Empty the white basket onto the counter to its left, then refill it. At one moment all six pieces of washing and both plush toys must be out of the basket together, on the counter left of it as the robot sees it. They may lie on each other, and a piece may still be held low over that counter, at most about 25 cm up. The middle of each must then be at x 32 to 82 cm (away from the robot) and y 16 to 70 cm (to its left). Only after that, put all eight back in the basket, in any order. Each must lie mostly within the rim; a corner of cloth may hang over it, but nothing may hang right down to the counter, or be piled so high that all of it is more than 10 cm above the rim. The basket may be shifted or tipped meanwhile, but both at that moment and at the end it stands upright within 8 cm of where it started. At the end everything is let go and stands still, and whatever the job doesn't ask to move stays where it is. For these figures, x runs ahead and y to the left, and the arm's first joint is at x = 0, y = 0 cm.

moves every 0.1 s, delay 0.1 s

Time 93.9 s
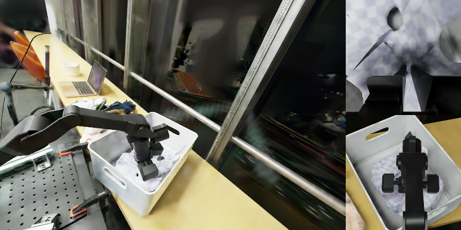C529 R499634350519598510552499415006

R499503499
R499502499
R499502500
R499502500
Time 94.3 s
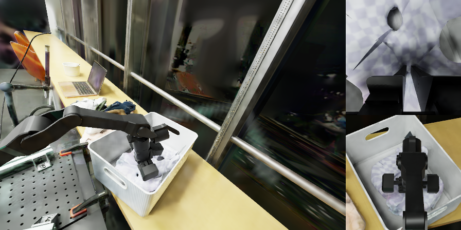C529 R499635350519598510552499415006

R500502500
R499502500
R499502500
R499503500
hold
R499502500
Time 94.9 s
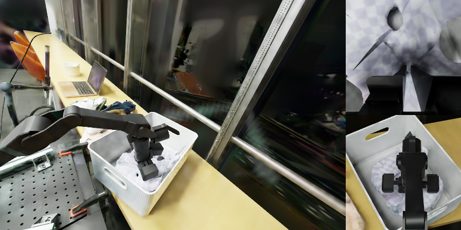C529 R499635350519598510552499415006

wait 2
R499502500
hold
R499502499
R499495499
R500486500501500499494
R501482500
R501480500501500498495
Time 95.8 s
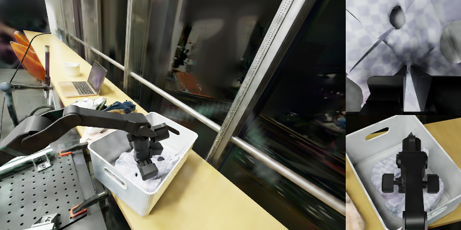C529 R499632350518598510552499415005

R501475503502500496495
R501474505503500496496
R501465509504500493496
R499459512505500492496
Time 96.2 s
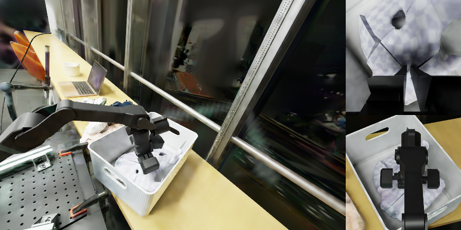C529 R499623351523597512552499414005

R499462512505500492496
R500470510504500494496
R500483504502500496496
R501491501
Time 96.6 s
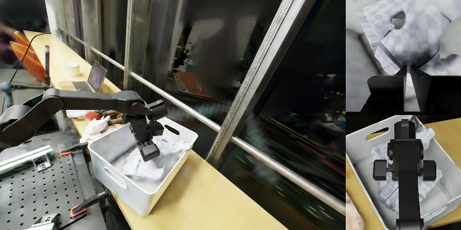C529 R499611356531594517552499415005

R500496500
R501497500
R501497500
R501497501
R501497500
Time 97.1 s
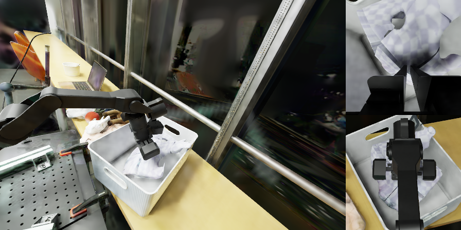C529 R499611356532593517552499415005

hold
hold
hold
hold
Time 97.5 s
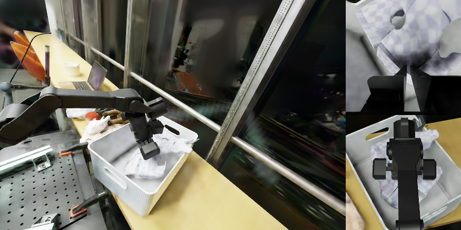C529 R499611356531593517552498414005

hold
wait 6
R497503500499496501496
R495507500498492502496
R492515500496486504496
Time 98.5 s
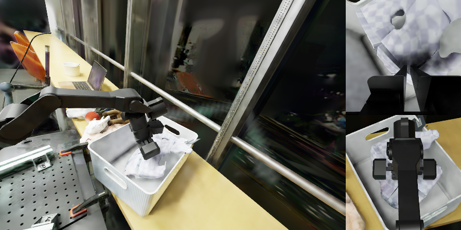C529 R499612356530594518556498417005

R490520500495483506496
R491525500495485506496
R492527500496488505496
R495527500496493504496
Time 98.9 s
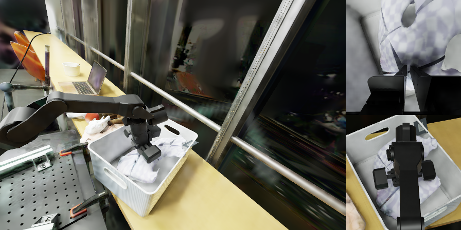C529 R496620356521596518571498430004

R497527500497497504496
R497525501498499504497
R498523500498500504497
R498514500499500503540
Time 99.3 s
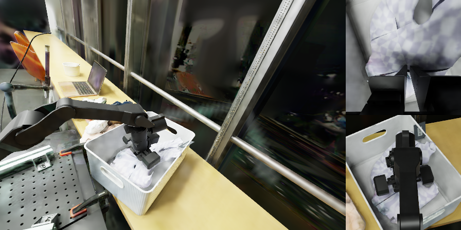C529 R496628356517597515573498432003

R498507500500500502540
R498503501500500501540
R499503500500500500529
R500501500500500500510
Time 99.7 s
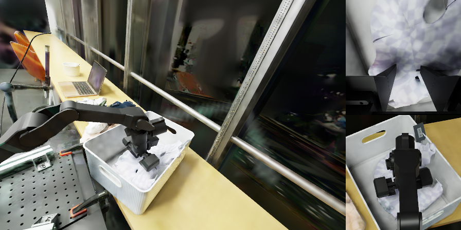C529 R495630356515598515573499432054

R499503499499500501505
hold
hold
hold
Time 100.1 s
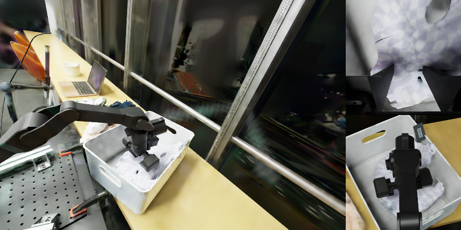C529 R495630356514598515573500432060

hold
hold
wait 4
R499489499501500499500
R498478497502500498500
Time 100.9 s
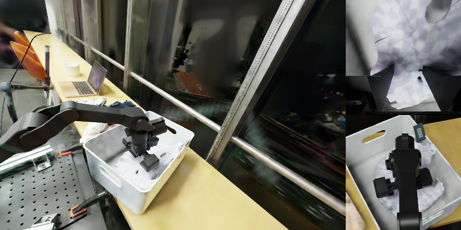C529 R494630356514598515573500432060

R496465497502500496500
R496459495503500496500
R495458495503500496500
R494457496503499495500
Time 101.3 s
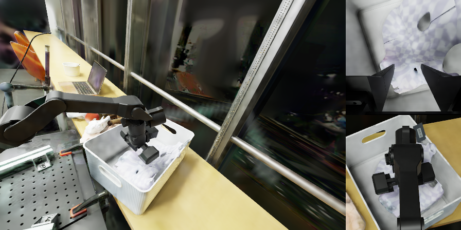C529 R493614354519596518573498432060

R490454501504498494524
R486449506505497493524
R474451514505495493512
R464455521504493494500
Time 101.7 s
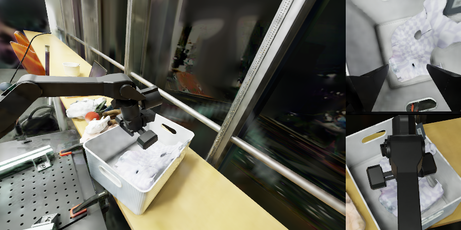C529 R488595356527593525576495435085

R452474529501492499500
R446490532498492503500
R442499533496491504500
R442500534496491504500
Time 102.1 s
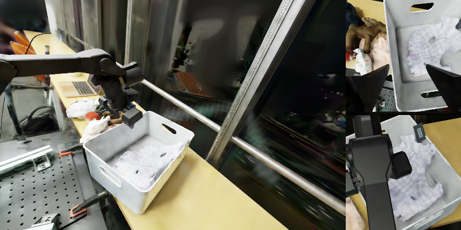C529 R467588370522594527583496445084

R443501533497491504500
R443501533497491504500
R444503532498491503500
R446504531498492502500
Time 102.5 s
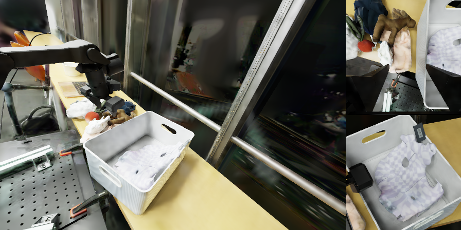C529 R444589384514596525590498456084

R457505525499493501500
R468504519500495501500
R485503508
R495501503
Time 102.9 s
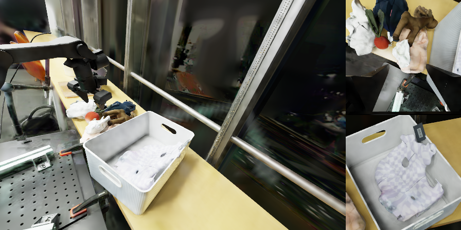C529 R431590392511596525593499463084

hold
hold
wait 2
R500509502498498500500
R500521505495497501500
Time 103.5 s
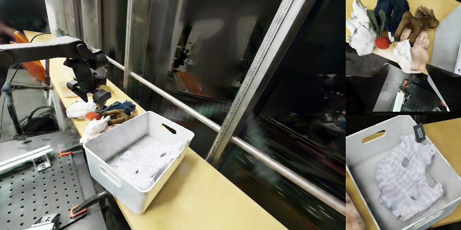C529 R431591392511596525593499462084

R500535508493495502500
R500544510491494503500
R499541508492495502500
R499533505494497502500
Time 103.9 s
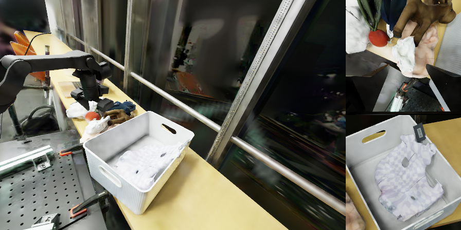C529 R431607395506599514595498470084

R500527502496499501500
R500527501496499502500
R500526501496499501500
R500526501496500501500
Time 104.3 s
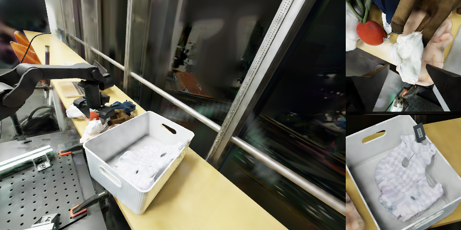C529 R431617396504599509596499471084

R501525500496500501500
R500522500497500501500
R500513500498500501460
R500505500499500501460
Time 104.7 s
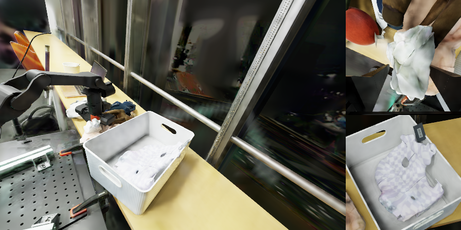C529 R431626396503600505596499471069

R500500500500500500460
R500499501501500499460
R499500500500500500460
R499501500500500500460
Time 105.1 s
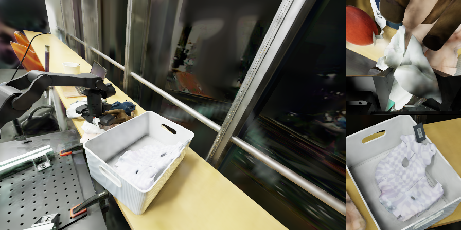C529 R431625396503600505596499471052

R501500500500500500460
hold
hold
hold
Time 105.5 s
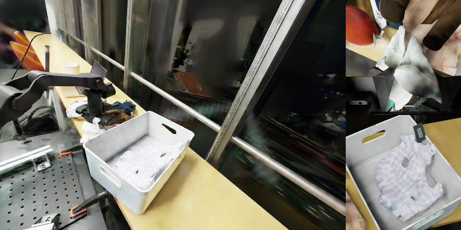C529 R431625396503600505596499471052

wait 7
R500493500
R500486499501500500490
R500482500502500499490
R501482500502500499490
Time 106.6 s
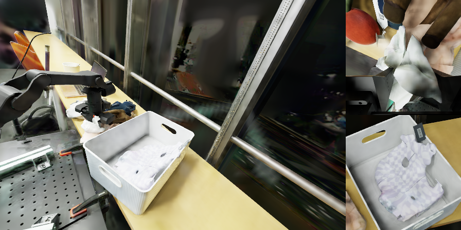C529 R431621396503600506596499471052

R501482501503500499490
R502482501504500498490
R504477503506500497490
R506472505509500496490
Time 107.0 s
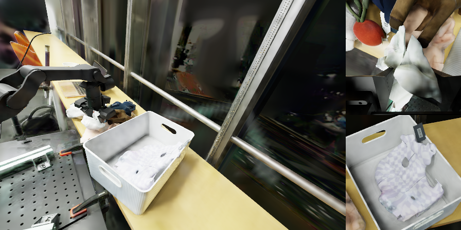C529 R432614396505599512596498471052

R510460508514500494490
R512453510516500492490
R513449511517500492490
R513448511518500492490
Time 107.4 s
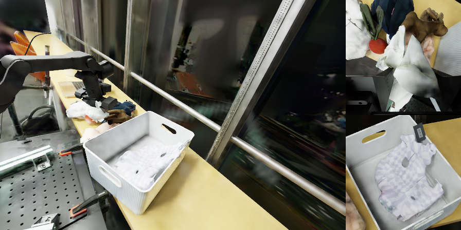C529 R437596401515594532595495470052

R513451510518500492490
R512454510517500492490
R508466507512500494490
R506475505508500496490
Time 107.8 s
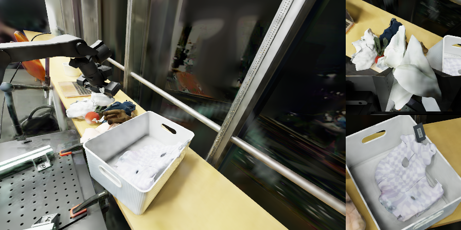C529 R442578406525582551594492468052

R503488502504500498490
R501496501
hold
hold
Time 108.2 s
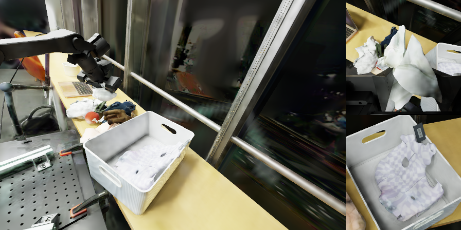C529 R442575406526580554594491468052

hold
R508500491500503501490
R515501484500506501490
R527500471500511502490
R535499462500514502490
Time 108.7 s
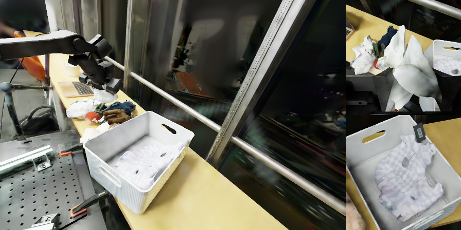C529 R448575400528580552592492462052

R540500456499515502490
R542500455500516502490
R541500454500516502490
R541500453500517502490
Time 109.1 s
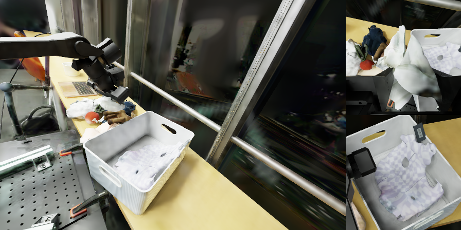C529 R464575381537582544581495442052

R542500454500517502490
R542500453500517503490
R542500454499516503490
R541501455499516503490
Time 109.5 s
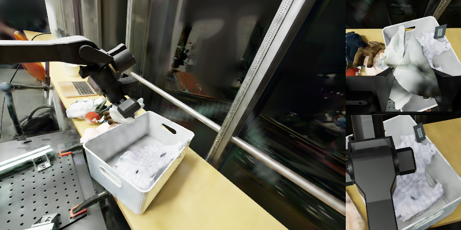C529 R481575361544583534565496424051

R537513458498515505490
R533524462497513507490
R522538474495509509490
R512546483494506511490
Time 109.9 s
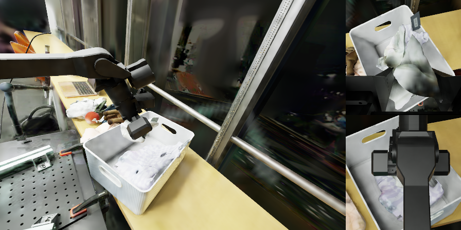C529 R493584345541588522551498414051

R503552492493502512490
R500554496493501512490
R498549499494500510490
R498545500495500509490
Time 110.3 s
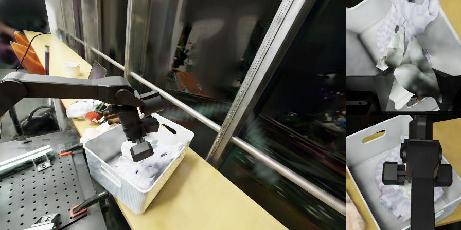C529 R493605342527595513549498413051

R500538501497500506490
R501533501498500504490
R501528500
R502525500
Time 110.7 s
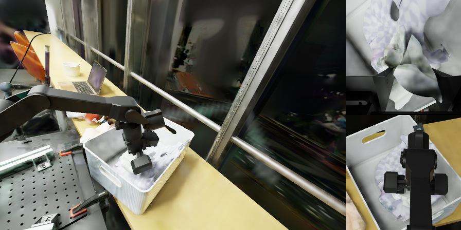C529 R493619342521597510549499413051

R501515501500500500523
R499506501500500501523
R498503500500500501522
hold
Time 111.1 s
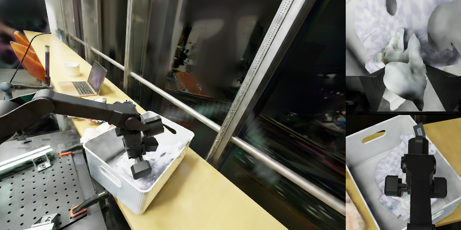C529 R493623342520597510549499413076

hold
hold
hold
hold
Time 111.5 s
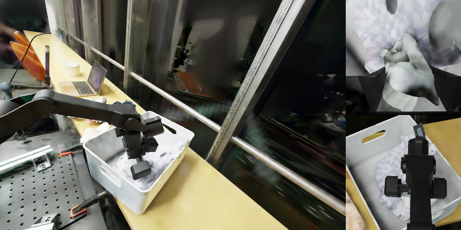C529 R493623342521597510549499413074

hold
hold
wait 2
R498490500
R497479497
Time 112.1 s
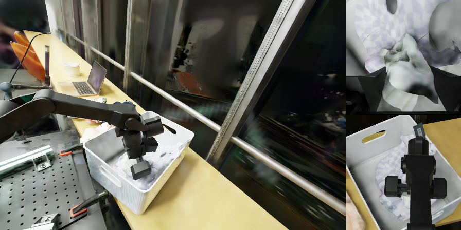C529 R492622342521597510549499413074

R495468497
R494462496
R492459498501500498500
R491459500
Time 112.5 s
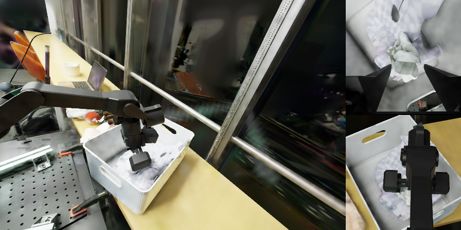C529 R490607341521597511549499413074

R484462511501498498479
R478463521502496497479
R469471535503493496492
R464475542504492496509
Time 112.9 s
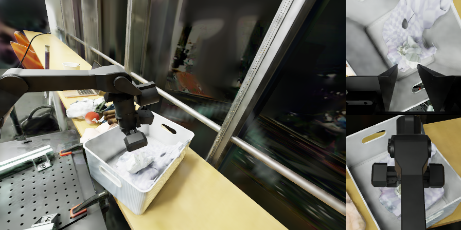C529 R483592349525596515554499416056

R460486547504492497500
R460492549504492497500
R459496549503492497500
R459500549502491497500
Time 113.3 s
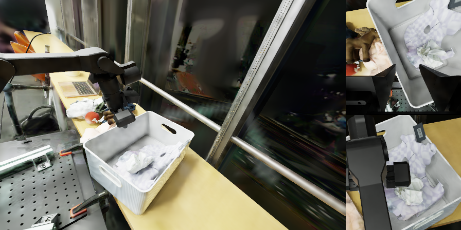C529 R467588369527594523564500423053

R459501549502491497500
R459502550503492497500
R461507547502492498500
R463510545502492498500
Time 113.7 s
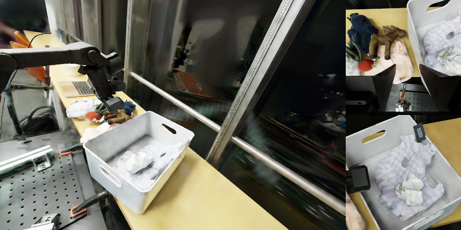C529 R451589390528592529572500431053

R471511534501494498500
R478511526501496499500
R490506513
R497502504
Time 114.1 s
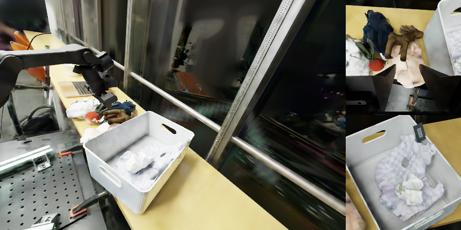C529 R442593401527591532577499436053

hold
hold
hold
hold
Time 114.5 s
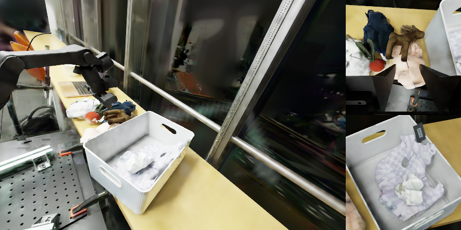C529 R442593400527591532577499436053

R502508504499500500500
R505518506
R508529509497500501500
R509536511496500502500
R508531509497500501500
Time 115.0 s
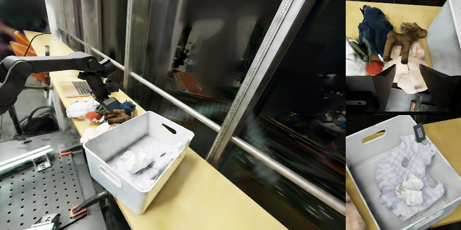C529 R444603403526592528577498436053

R506526507
R506522507499500500500
R506523506
R505523507498500501500
